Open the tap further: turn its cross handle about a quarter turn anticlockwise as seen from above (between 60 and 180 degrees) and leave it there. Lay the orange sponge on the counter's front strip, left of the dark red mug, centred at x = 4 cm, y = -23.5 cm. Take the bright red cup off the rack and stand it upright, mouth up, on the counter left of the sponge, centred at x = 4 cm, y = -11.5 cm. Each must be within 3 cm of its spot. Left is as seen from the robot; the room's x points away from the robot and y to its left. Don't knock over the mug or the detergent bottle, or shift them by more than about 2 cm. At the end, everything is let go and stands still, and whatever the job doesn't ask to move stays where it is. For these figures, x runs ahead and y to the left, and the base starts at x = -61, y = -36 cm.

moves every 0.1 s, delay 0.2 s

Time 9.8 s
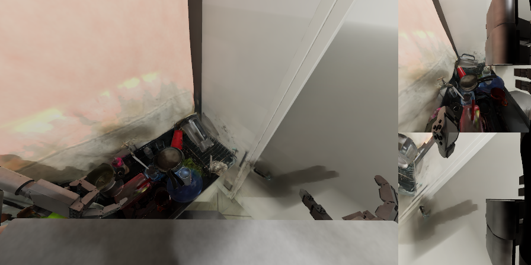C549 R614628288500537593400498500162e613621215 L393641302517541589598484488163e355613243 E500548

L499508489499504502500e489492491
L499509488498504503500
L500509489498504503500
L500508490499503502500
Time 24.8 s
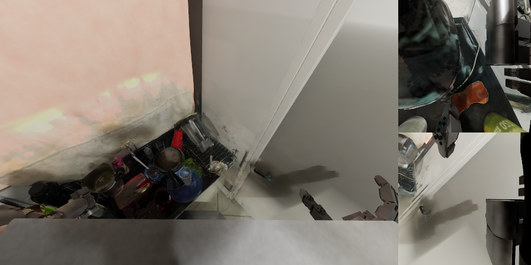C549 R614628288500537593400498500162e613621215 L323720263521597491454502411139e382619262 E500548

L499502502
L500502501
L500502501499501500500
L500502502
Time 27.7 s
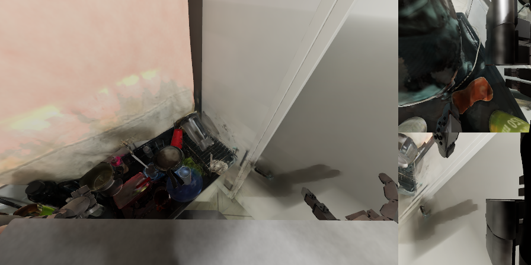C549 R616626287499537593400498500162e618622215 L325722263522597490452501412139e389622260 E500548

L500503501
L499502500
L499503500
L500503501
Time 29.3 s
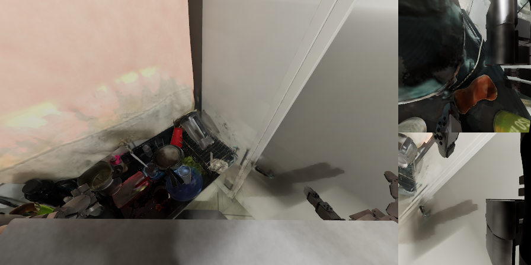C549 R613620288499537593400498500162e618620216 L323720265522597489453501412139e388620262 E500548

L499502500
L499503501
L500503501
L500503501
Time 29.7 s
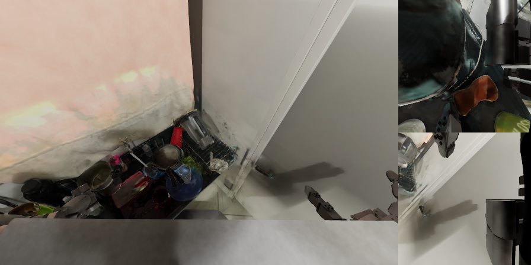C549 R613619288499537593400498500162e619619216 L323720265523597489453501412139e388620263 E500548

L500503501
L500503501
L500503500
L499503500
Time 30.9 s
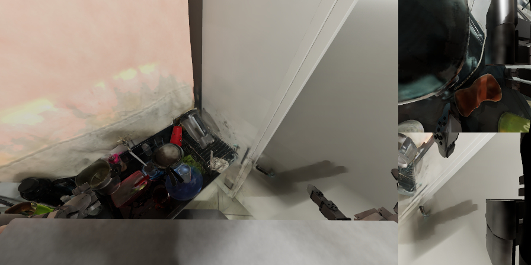C549 R614615287500537593400498501162e621619215 L324719267522597489452501412139e389620264 E500548

L499503500
L499503500
L500503500
L500503500
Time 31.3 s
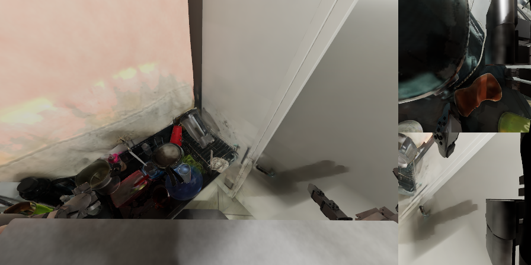C549 R614614287500537593400499501162e621618215 L323719267522597488452500412139e389619264 E500548

L499503500
L499503500
L500500500
hold
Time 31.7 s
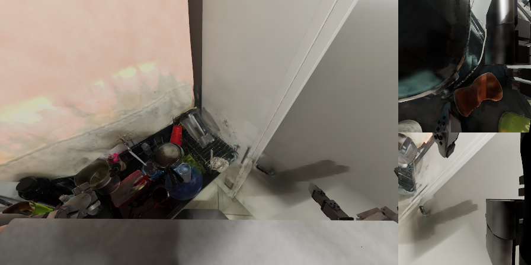C549 R613614283500537593400498501162e621619211 L322719265521597489452501412139e388621261 E500548

hold
hold
hold
hold
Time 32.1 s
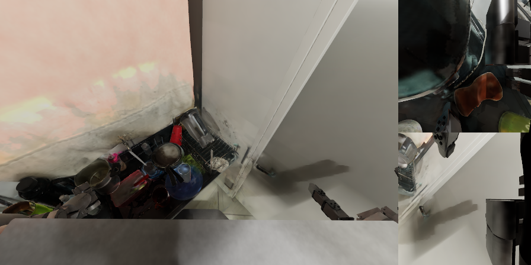C549 R613614283500537593400498501162e621619211 L322719265521597489452501412138e388621261 E500548

L500501500500500500473
L500501500500500500473
L500501500500500500493
hold
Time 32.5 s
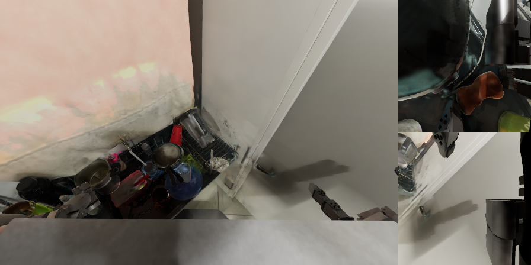C549 R613614283500537593400498501162e621619211 L322719265521597489452501412112e388621261 E500548

hold
hold
hold
L500500500500500500472
L500500500500500500472
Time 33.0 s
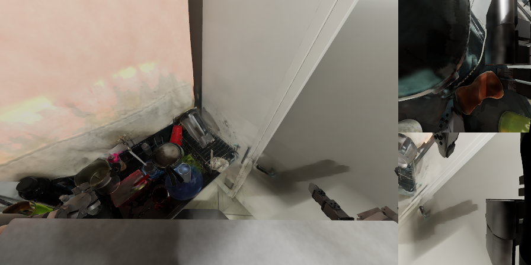C549 R613614283500537593400498501162e621619211 L322719265521597489452501412113e388621261 E500548

L500500500500500500480
L500500501500500500487
L500500500500500500491
L500500500500500500493
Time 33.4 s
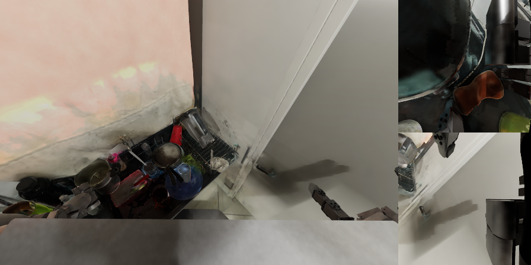C549 R613614283500537593400498501162e621619211 L323719265521597489452501412086e388621261 E500548

L500500500500500500493
L500500500501500500494
L500500500501500500504
hold
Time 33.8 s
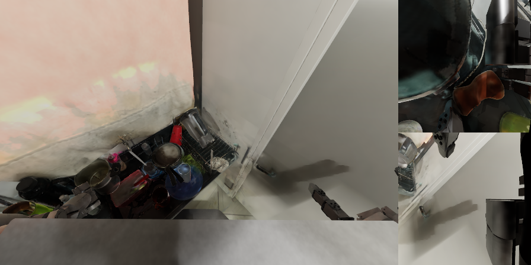C549 R613614283500537593400498501162e621619211 L323720265522597489452501412086e388621261 E500548

hold
Le499498506
Le498496511
L500499503
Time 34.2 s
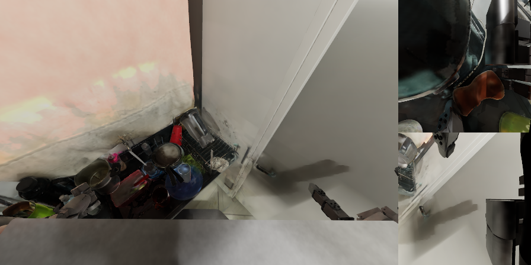C549 R613614283500537593400498501162e621619211 L323720265521597491452502412085e388621259 E500548

hold
L499499504
L499499504
L498499504
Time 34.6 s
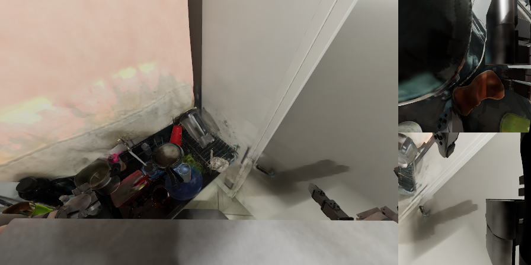C549 R614613287500537593400499500162e621617215 L324719267522597490453501412085e389618264 E500548

L498489502
L497479499500501500500
R499498500 L497475497
L496480498501500501500
R501503499 L498484499502501500500
R502507499e498503500 L502483494503498501500e512524429
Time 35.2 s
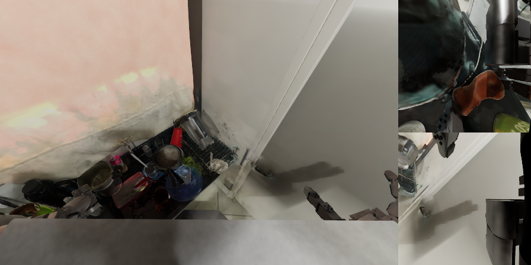C549 R613618289498536593400498498162e619619216 L323718263522597488453500412085e389621259 E500548

R501506499e503509500 L504478487503494502500e516532417
R500510500 L508474481506492503500e516524427
R500507500 L511471475507489504500e515509446
R499502500 L508473477505491505500
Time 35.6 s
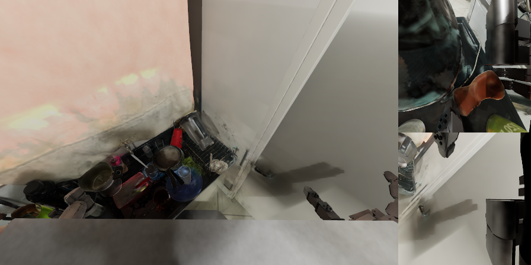C549 R616623287500538593400498501162e620621215 L327715256521597492459501409085e395627243 E500548

L508473481504493504500
L506463491504496502500
L506455493
L504451495
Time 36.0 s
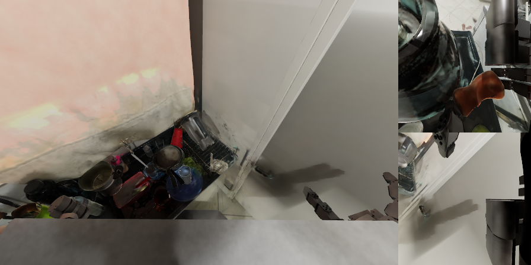C549 R616623287500537593400498500162e620621215 L332702246518598499470504405085e399628226 E500548

L503448499502501503500e494495475
L503447500503501503500e490495478
L504448499
L501469502
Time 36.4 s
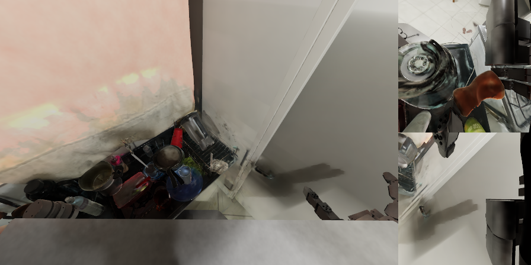C549 R616623287499537593400498500162e620621215 L334680244517599500470505405085e400626216 E500548

L499491503
L499498503
L499498503
L499498503
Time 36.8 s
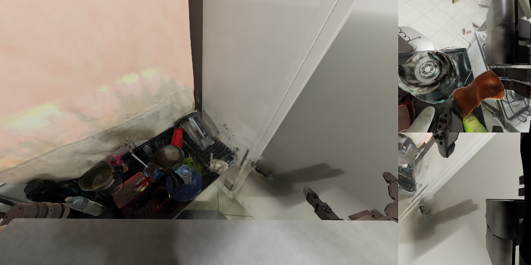C549 R616623287499537593400498500162e620621215 L335673244516599500471505405085e399625213 E500548

L499497502
L499498501
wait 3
L499501495499498501500
L498501488498496501500
L498501486498496501500
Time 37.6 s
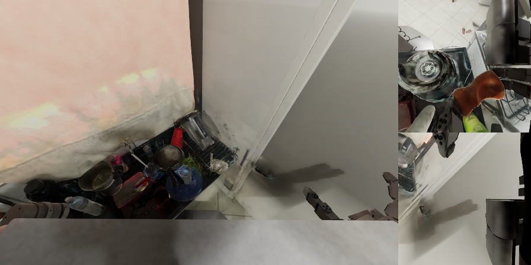C549 R616623287499537593400498500162e620621215 L334672243515599501471505404085e399625213 E500548

L498500487498496502500
L499500489498496501500
L495501490500500501500
L491501490500504502500
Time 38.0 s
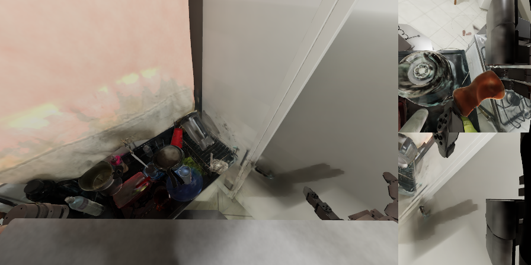C549 R616623287499537593400498500162e620621215 L334672238513599499477502403085e399625212 E500548

L492501490499505502500
L491501493501509503500
L488501495502514503500
L493501495500509501500
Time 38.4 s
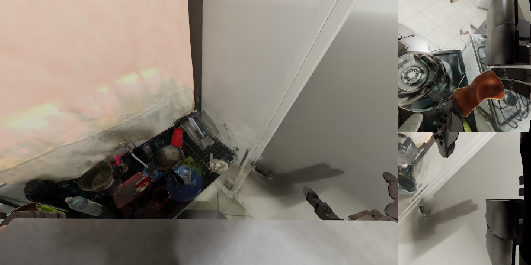C549 R616623287499537593400498500162e620621215 L330673235509600499469502405085e398622205 E500548

L495501497500510502500
L492501500502516503500
L494500499502518503500e485474467
L496499499502518503500e484472471
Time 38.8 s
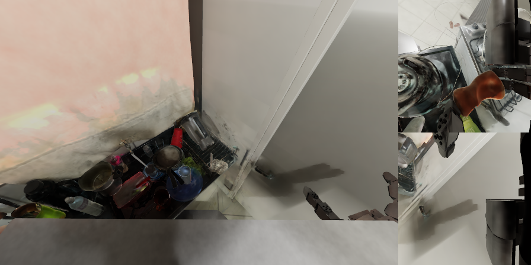C549 R616623287499537593400498500162e620621215 L326673234505600500450503413085e396615193 E500548

L499499499501518503500
L502499501502517503500
L506498500501518503500
L509498499501518503500
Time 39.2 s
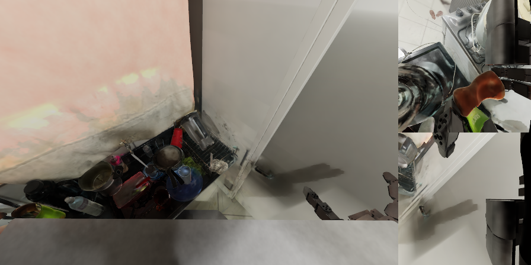C549 R616623287499537593400498500162e620621215 L326672235501600504429503430085e391603182 E500548

L512498500502517503500
L513498499501516503500
L509499498500510502500
L509499499500508501500e494491497
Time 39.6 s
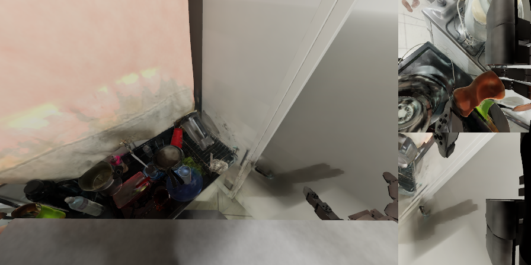C549 R616623287499537593400498500162e620621215 L330671236497600508412501452084e390594176 E500548

L512499499501511502500e493490497
L514499499501512502500
L509499500500507501500
L508499498501506501500
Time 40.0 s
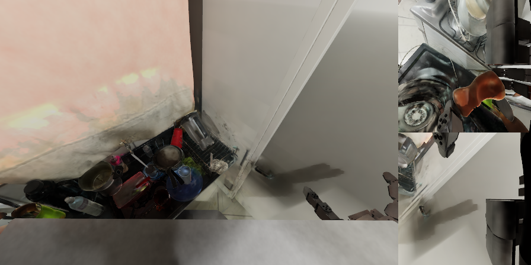C549 R616623287499537593400498500162e620621215 L335670236496599510406499466084e388590174 E500548

L512498499502508502500
L513499498500509502500
L513499498500509501500
L513499497501508501500
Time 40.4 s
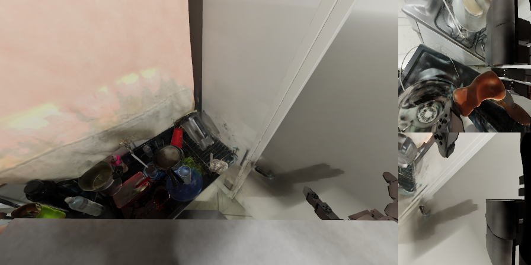C549 R616623287499537593400498500162e620621215 L340669236495599512403498477084e388588173 E500548

L513499497501507501500
L514499497501507501500
L514499497501507502500
L512499497500507502500
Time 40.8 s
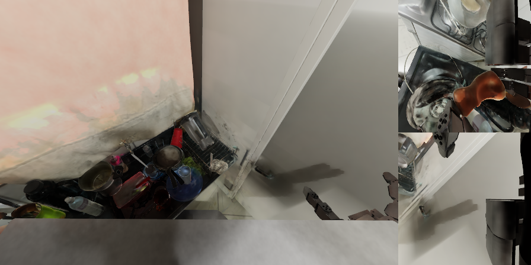C549 R616623287499537593400498500162e620621215 L346669235495599515401496489084e388586173 E500548

L512500498500506501500
L513500499500506500500
L513500499500506501500
L513500499500506501500
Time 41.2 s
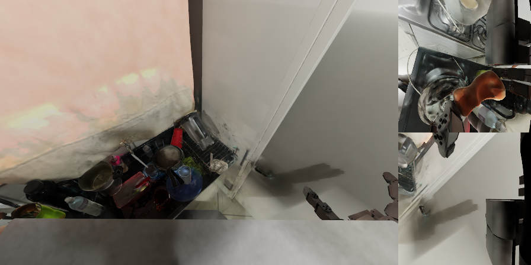C549 R616623287499537593400498500162e620621215 L351668234494599516400494498084e389586172 E500548

L513500499500505501500
L510500500500504501500
L510501502500503500500
L512501503499504500500
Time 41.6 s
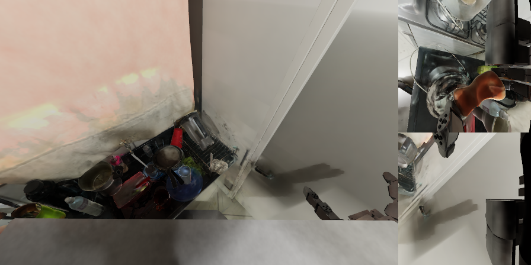C549 R616623287499537593400498500162e620621215 L357668234494599516400493506084e390586172 E500548

L513501503499504501500
L513501503499503501500
L513501504499503500500e498502501
L513501504499504500500e497502502
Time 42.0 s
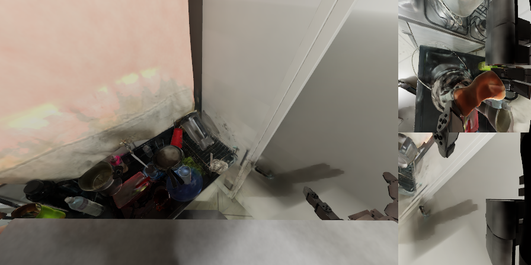C549 R616623287499537593400498500162e620621215 L362668235494599515401492512084e390586173 E500548

L509501503500503500500
L508501504499502500500
L511502506498502501500
L512503506499502501500
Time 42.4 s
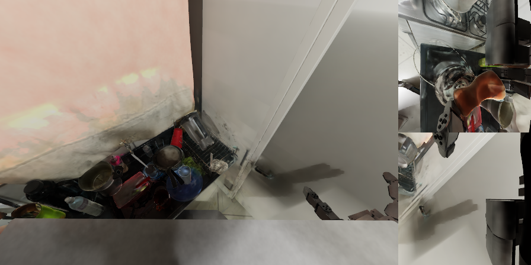C549 R616623287499537593400498500162e620621215 L367669237494599514402492517084e391586173 E500548

L512503507499502500500
L511502507498502500500
L511502506498502500500
L512502506498502500500
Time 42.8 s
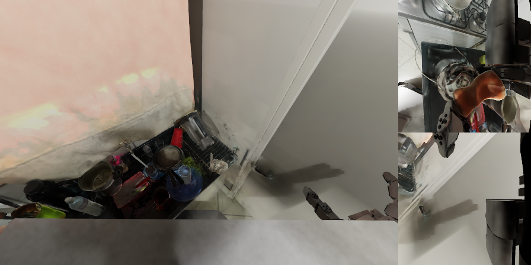C549 R616623287499537593400498500162e620621215 L372670240494599512402491520084e392587173 E500548

L510502506
L509502506499501500500
L510502507498502500500
L511502507498502500500
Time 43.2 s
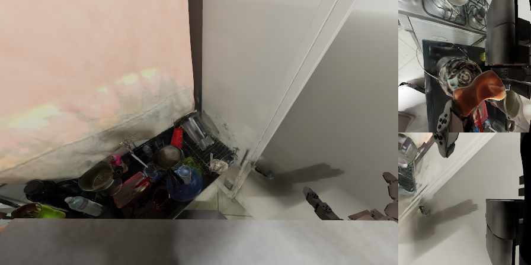C549 R616623287499537593400498500162e620621215 L376671242494599509403492523084e393587173 E500548

L511502507498502500500
L511503507
L512502507499501500500
L512502507498502501500
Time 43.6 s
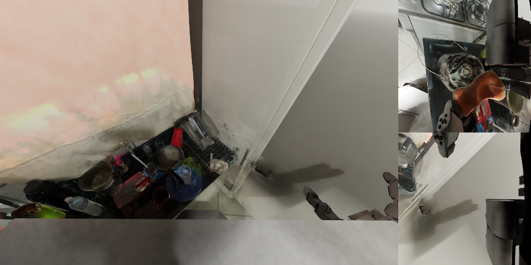C549 R616623287499537593400498500162e620621215 L381671245494600507404493526084e395587173 E500548

L511502507498502501500
L506502504
L505502504499501500500e497503502
L508502505e498503502
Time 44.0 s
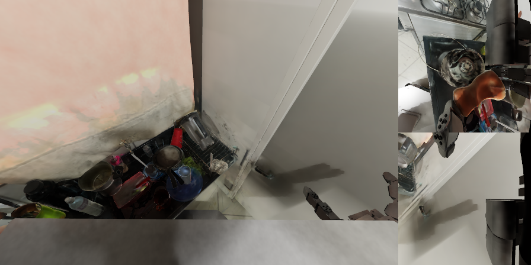C549 R616623287499537593400498500162e620621215 L386672248493600504404492528084e397589173 E500548

L508501505499501499500
L507502504
L506501504499501500500
L506501504
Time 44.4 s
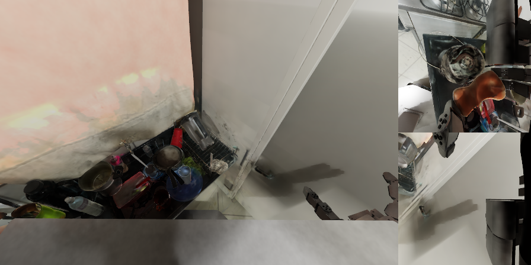C549 R616623287499537593400498500162e620621215 L389673250494600502405493530084e397589174 E500548

L505501504499501501500
L504501503
L504501502
L504501502
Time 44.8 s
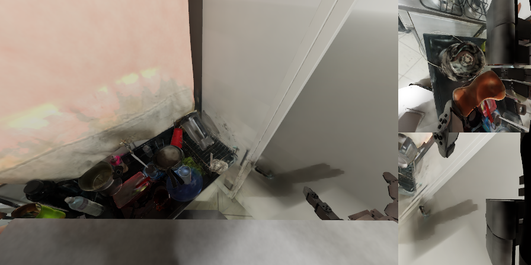C549 R616623287499537593400498500162e620621215 L391673251493600501405493532084e398590174 E500548

L503501503499501500500
L503501502
L503501501
L502501502
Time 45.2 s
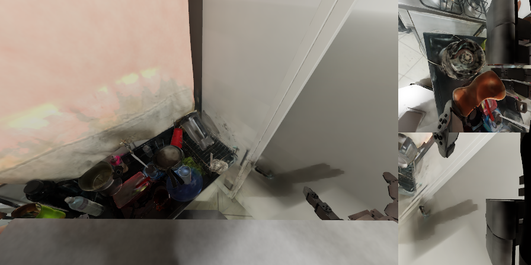C549 R616623287499537593400498500162e620621215 L393674252493600500406493532084e399590174 E500548

L502500502
L502500501499500500500
L502501501
L501501501
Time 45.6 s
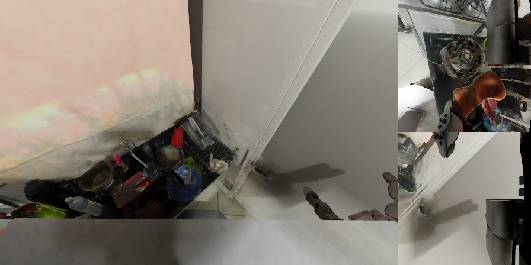C549 R616623287499537593400498500162e620621215 L394674253493600499406493533084e399590174 E500548

L502501501
L502500502
L502500501499501500500
L502501501
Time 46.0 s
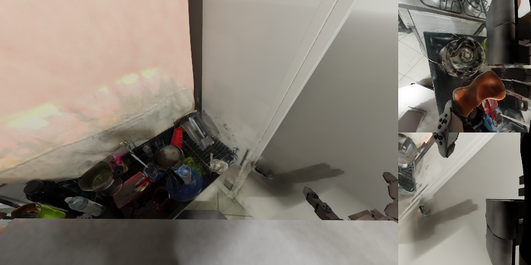C549 R616623287499537593400498500162e620621215 L395674253493600499406494533084e400591175 E500548

L501501501
L501501501
L502500501
hold
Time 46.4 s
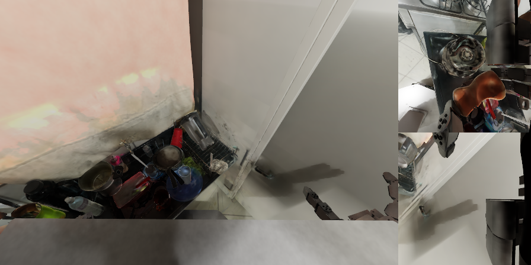C549 R616623287499537593400498500162e620621215 L395674254493600498406494534084e400590175 E500548

hold
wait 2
L505502503499501500500
L510503506498502500500
L512502507498502500500
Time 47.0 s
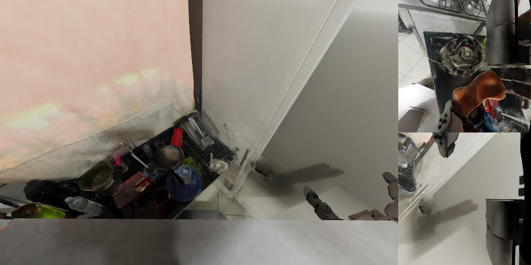C549 R616623287499537593400498500162e620621215 L397675254493600497406494534084e401591175 E500548

L512502507498502500500
L511503507498502500500
L512503506
L512502506498501501500
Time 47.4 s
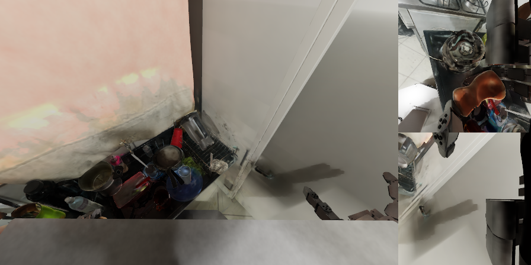C549 R616623287499537593400498500162e620621215 L402676257492600494408495538084e403592175 E500548

L512503507497502501500
L507502504
L506501503
L510502505499502500500
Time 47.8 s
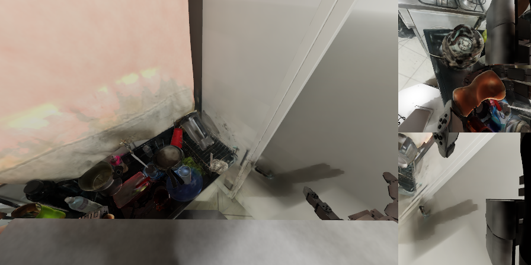C549 R616623287499537593400498500162e620621215 L406677260491599491408495540084e406593176 E500548

L512503507498502500500
L512503507498501500500
L512503506498502500500
L512503506498502500500
